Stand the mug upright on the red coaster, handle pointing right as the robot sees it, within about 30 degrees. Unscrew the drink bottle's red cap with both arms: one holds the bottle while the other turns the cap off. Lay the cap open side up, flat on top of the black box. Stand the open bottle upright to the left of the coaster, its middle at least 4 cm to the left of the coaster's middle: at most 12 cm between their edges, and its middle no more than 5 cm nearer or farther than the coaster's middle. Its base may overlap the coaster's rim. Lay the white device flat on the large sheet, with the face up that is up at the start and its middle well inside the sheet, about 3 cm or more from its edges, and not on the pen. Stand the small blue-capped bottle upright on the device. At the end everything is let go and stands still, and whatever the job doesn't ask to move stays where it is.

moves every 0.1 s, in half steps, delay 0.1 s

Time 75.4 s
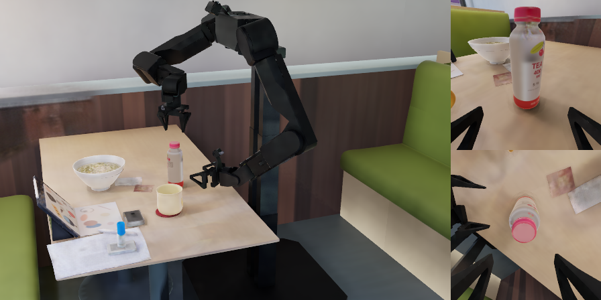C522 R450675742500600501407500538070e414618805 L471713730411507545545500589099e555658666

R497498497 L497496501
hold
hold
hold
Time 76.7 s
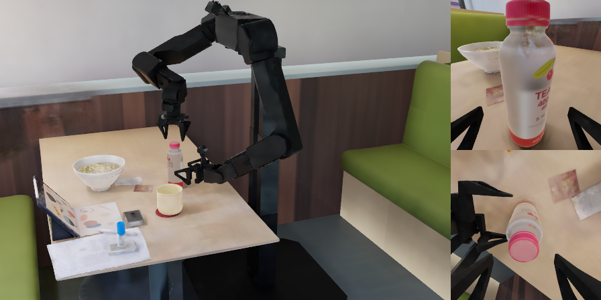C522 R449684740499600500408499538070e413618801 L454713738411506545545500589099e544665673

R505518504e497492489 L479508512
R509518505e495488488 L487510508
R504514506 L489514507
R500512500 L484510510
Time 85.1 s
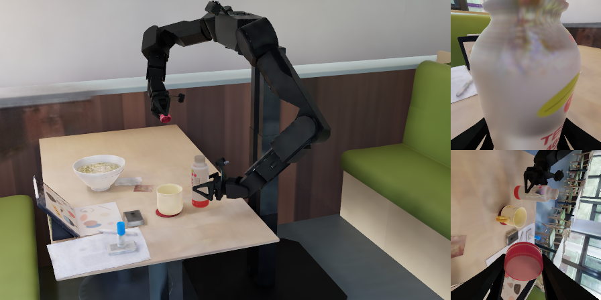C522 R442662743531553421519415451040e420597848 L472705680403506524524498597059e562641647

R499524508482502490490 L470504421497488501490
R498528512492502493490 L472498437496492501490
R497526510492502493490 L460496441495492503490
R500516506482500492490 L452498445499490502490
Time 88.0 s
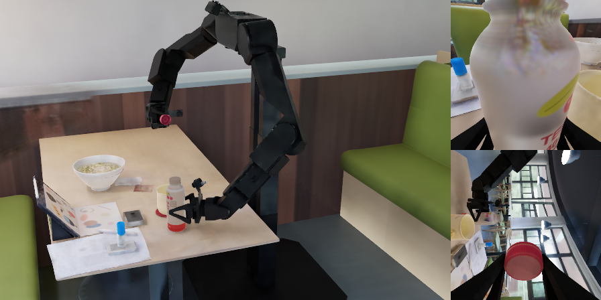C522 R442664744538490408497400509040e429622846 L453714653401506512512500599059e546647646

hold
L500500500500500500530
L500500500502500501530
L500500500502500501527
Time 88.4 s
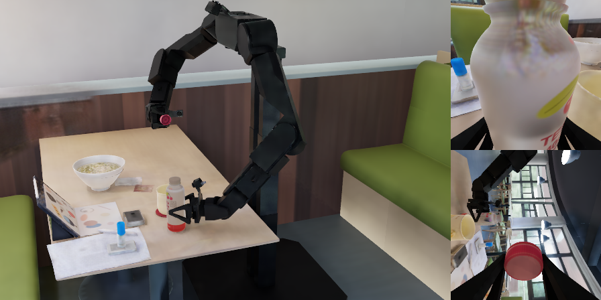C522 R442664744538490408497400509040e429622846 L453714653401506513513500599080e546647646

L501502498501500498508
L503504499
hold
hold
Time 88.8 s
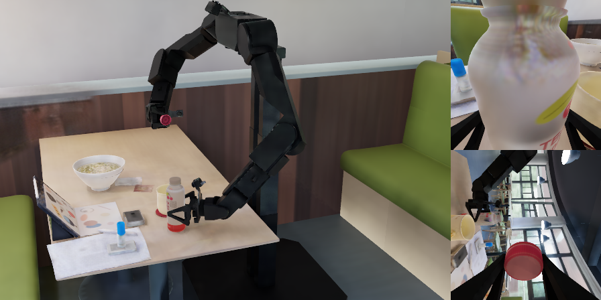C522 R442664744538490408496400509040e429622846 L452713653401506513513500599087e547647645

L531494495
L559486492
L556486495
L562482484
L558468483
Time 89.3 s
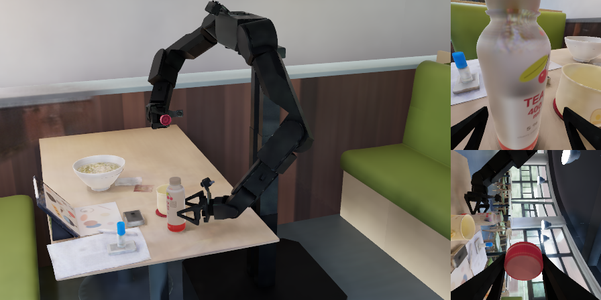C522 R442664744538490408496400509040e429622846 L462713654401507513513499599087e553643644

L568462484
L558480489
L535454522499512502500
L519422552501522504500
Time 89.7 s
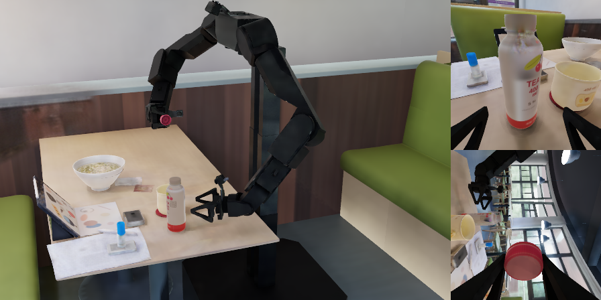C522 R442664744538490408496400509040e429622845 L472709653401507515515499599087e560637641

L498402579501534504500
L483406593501542504500
L470418589504536508500
L469434576502530507500e490488486
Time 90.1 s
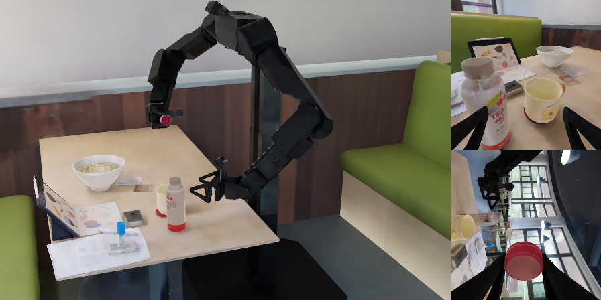C522 R442664744538490408496400509040e429622845 L471694669407506536536498593087e562630637

L472446567500528506500
L480458542502518507500
L476458543500518506500
L478462556499524502500
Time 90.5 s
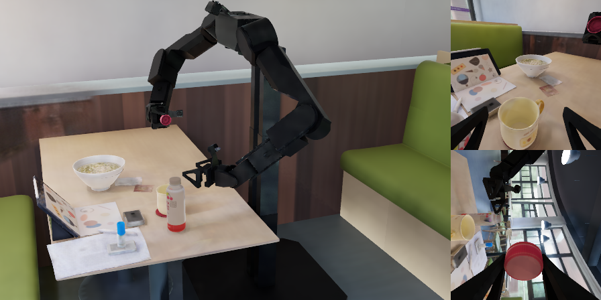C522 R442664744538490408496400509040e429622845 L467688679413504549549498587087e559630635

L474452567501528504500
L479460546500520506500
L481464546500520506492
L483470560499524502492
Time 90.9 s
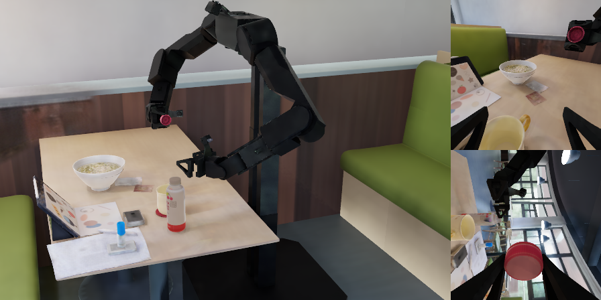C522 R442664744538490408496400509040e429622845 L463683689421503562562498579084e554631634

L472458569501526504495
L477462552502518507500
L479464558504518508500
L483468568501524503500
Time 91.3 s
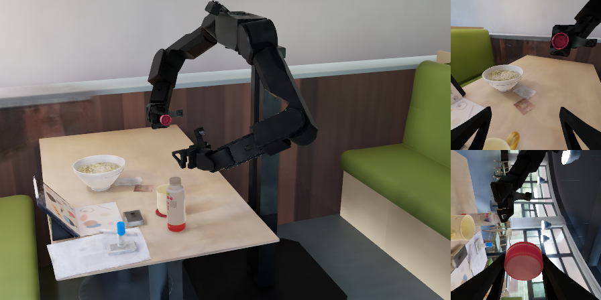C522 R442664744538490408496400509040e429622845 L460678699431504572572498569079e548633634

L472456575503526505500
L477460553504518508500e471526512
L480466555505518506492e470526514
L480468563503520503491
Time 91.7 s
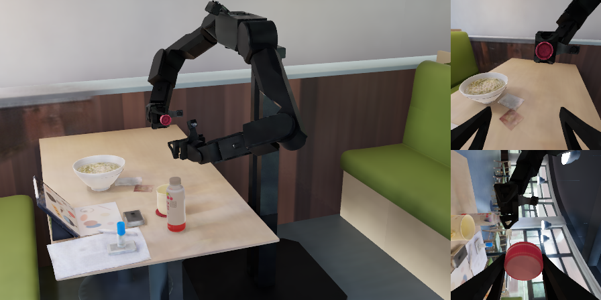C522 R442664744538490408496400509040e429622845 L456674710442503582582498558076e541637635

L468456567504522508495
L479462546504514506500
L487470540505514504500
L494476540501516503500
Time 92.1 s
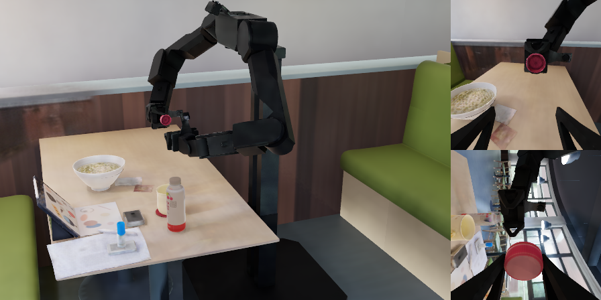C522 R442664744538490408496400509040e429622845 L452669719452502588588499548070e533642638

L482472543503514503500
L484474537505510504500
L493486521501506503500
L495492517502504501500
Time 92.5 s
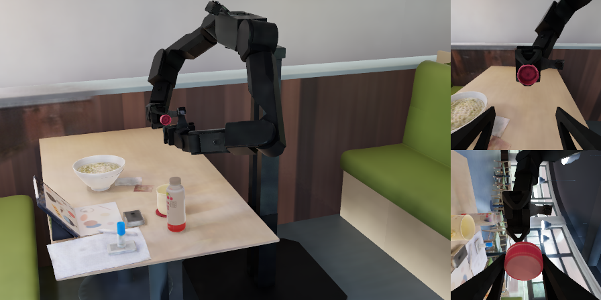C522 R442664744538490408496400509040e429622845 L450665726459500591591501541070e528643639

L495490515
L492488518
L494488519502504501500
L495486517
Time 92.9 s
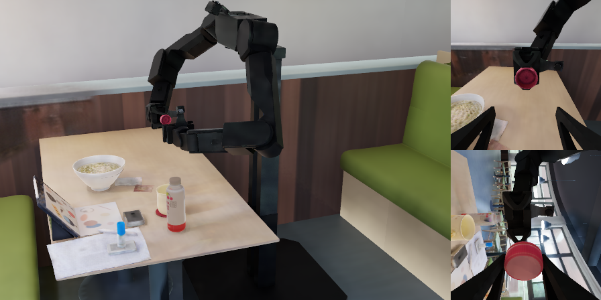C522 R442664744538490408496400509040e429622845 L449665728460500592592500540070e526645640

L493484517
L495488515
L498490512
L498488508
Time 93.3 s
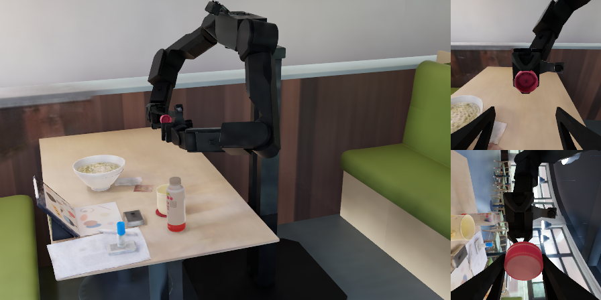C522 R442664744538490408496400509040e429622845 L448664730461500592592500539070e525645641

L499490504
L501490504
L501490504
L501490504
L501492504
L501494504
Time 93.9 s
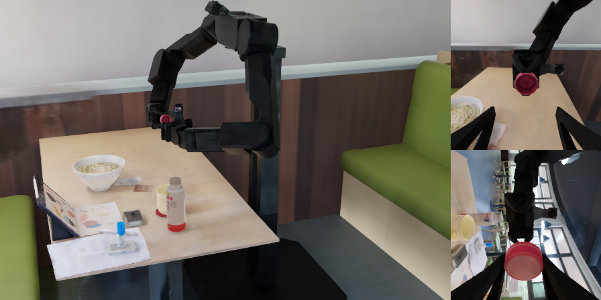C522 R442664744538490408496400509040e429622845 L448664730461500592592500539070e525645641

L501496503
L499496502
hold
hold
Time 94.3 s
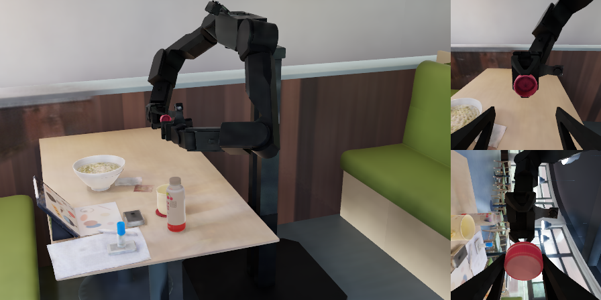C522 R442664744538490408496400509040e429622845 L448663731461499592592500539070e524646642

L490500524
L482502543
L483498547
L485504535
L486510523
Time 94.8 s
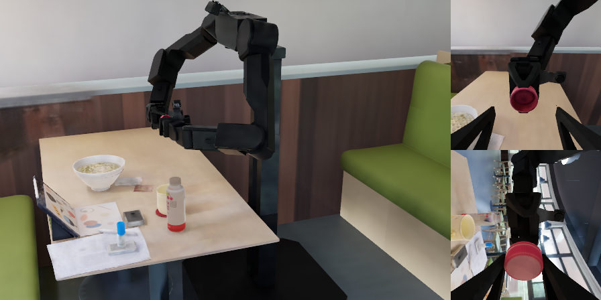C522 R442664744538490408496400509040e429622845 L445662739462498592592500538070e521650646

L487510521
L488512517
L488516511
L489516507
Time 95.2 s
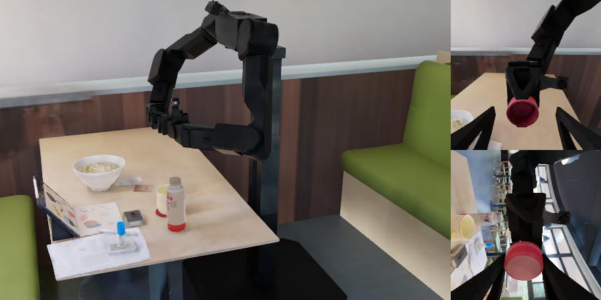C522 R442664744538490408496400509040e429622845 L443661743462497592592500538070e518652649

L491516510
L491514510
L491516510
L492516504
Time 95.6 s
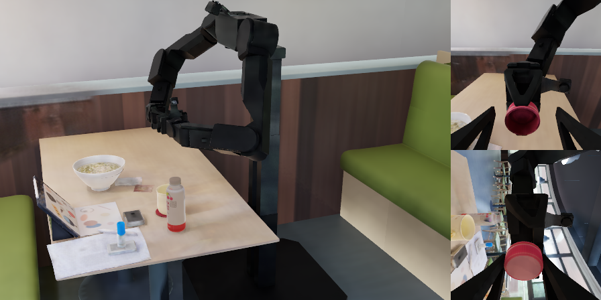C522 R442664744538490408496400509040e429622845 L442661746462497592592500538070e517653651

L494518498
L495516494
L495516494
L495516494
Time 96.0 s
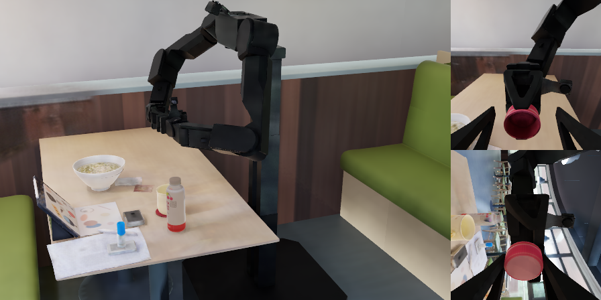C522 R442664744538490408496400509040e429622845 L442661746462497592592500538070e516653651

L497512497
L497506497498500499460
L499504497498500499460
L498502499500500500460
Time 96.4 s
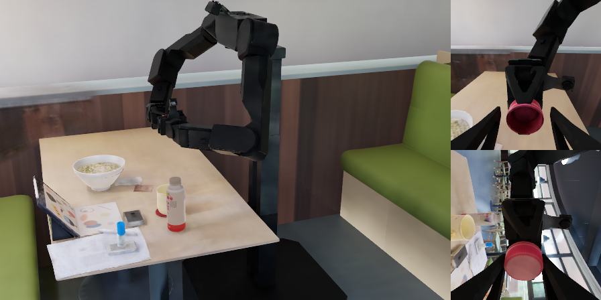C522 R442664744538490408496400509040e429622845 L441663746461499592592500539040e516653651

L500502500500500500460
L500502500500500500460
L500502500500500500460
hold
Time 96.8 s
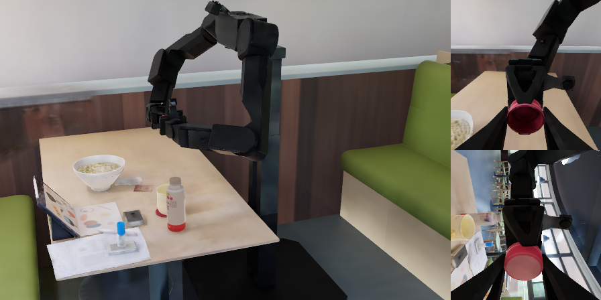C522 R442664744538491408496400509040e429622845 L441663746461499592592500539040e516653651

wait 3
R500500500500500500526
R500500500500500500526
R500500500500500500524
R500498500500500500506
L502496501
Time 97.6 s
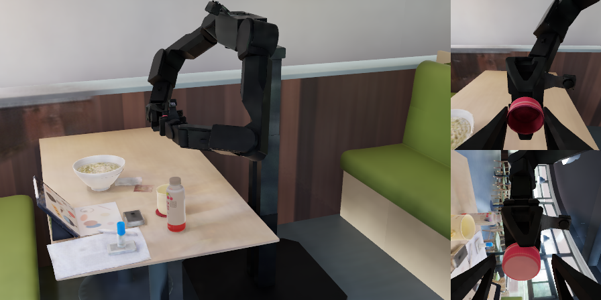C522 R442664744538491408496400509064e429622846 L441663746461499592592500539040e516653651

L502496501
L502498501
R488502524 L511498472501500498490
R478506548 L520502443499500497490
R467512563 L513514420485494489490
R463520570506506500500 L500526408471488480490
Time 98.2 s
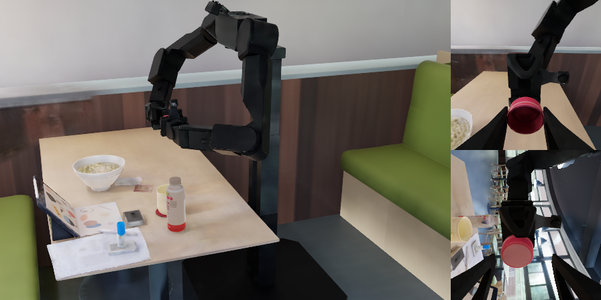C522 R440663750540488409496401511065e430621848 L443665739461504592592498539040e518651648

R478516543504504499500 L501508446480494490490
R483514534 L494506454482494490490
R485510535 L480514443476492484490
R487512527 L481508448482494490490
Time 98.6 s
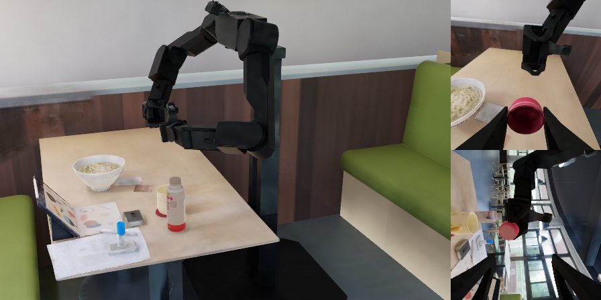C522 R436664757540488409496401511065e431619851 L442670729458524588589493545040e521645641

R490512518504504499500 L478512443480492490490
R497508510 L478526438474490481490
R498506506 L480518443481492488490
R498506506 L478518438479490487490
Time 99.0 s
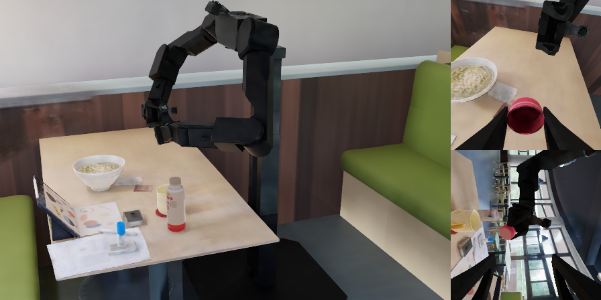C522 R435665759539490409497401510065e431618852 L437672720456538581586492550040e519641637

R498506506 L479532434473488479490
R501504504 L480520443481492488490
R499502504 L478520438481490488490
L480532433473488479490
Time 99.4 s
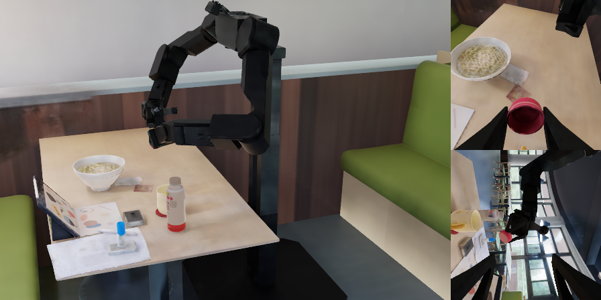C522 R435665760539490408496401509065e432618852 L434677712458554573582490556040e516637635

L482522444480492485490
L479518441481492488490
L480530431473488479490
L482522440480490485490
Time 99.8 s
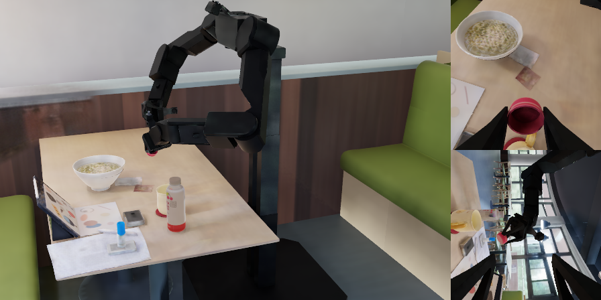C522 R435665760539490408496401509065e432618853 L431683702462571560578490562040e513635633

L477516440481490488490
L482530431475488479490e482490498
L482520444481490486490e485494500
L477518448483490486490
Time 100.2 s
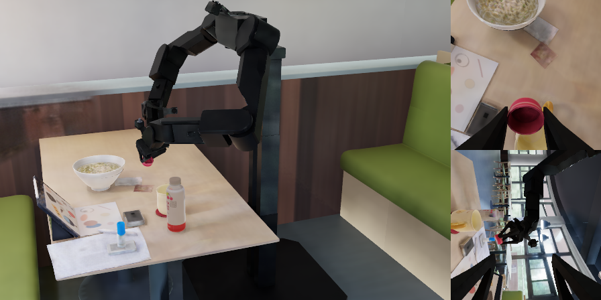C522 R435665760539490408496401509065e432618853 L428687691467583546573492567040e509632632

L474522443478490483490
L470512457485492489490
L475520459483492486490
L480536450475490479490
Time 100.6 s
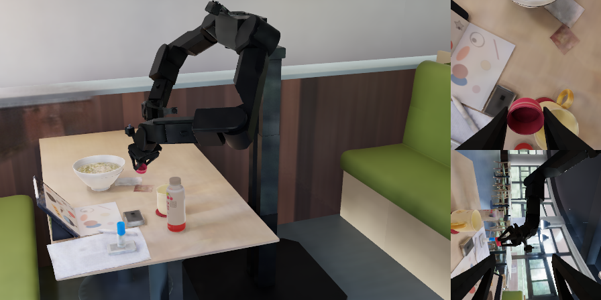C522 R435665760539490408496401509065e432618853 L424690682474591532569494572040e504631633

L479526462483492486490
L479530462483492486490
L484546453475490479490
L484536465481492486490
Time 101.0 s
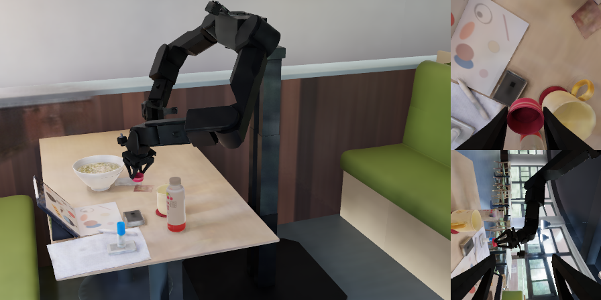C522 R435665760539490408496401509065e432618853 L421698673485597516564497577040e498631635

L484540478490494493490
L489556469488494492490
L491560470488494490490
L493560483494496494490
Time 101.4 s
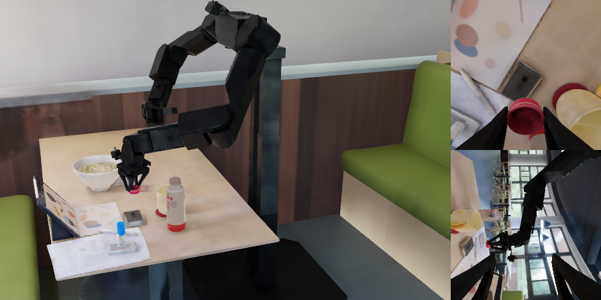C522 R435665760539490408496401509065e432618853 L419707669490599509561499579040e493632639

L494556487
L500556487
L501534490
L502530492
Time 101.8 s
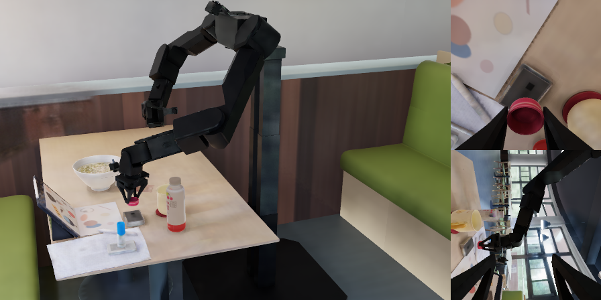C522 R435665760539490408496401509065e432618853 L418716668490599508561500579040e489634642

L501530496
L503532499
L502526501
L503522499
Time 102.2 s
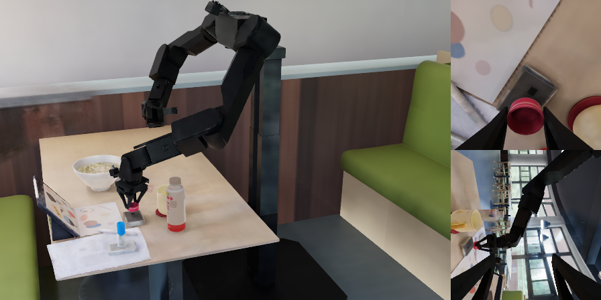C522 R435665760539490408496401509065e432618853 L417720668490599508561500580040e487635644

L503520497
L503520497
L504522499
L503520499
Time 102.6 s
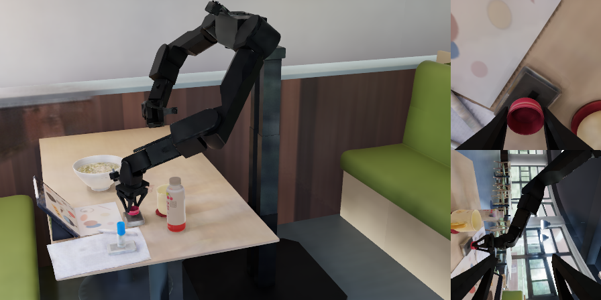C522 R435665760539490408496401509065e432618853 L417723667490599508560500580040e486636645

L504514499
L503508497
L503504499
L503504499
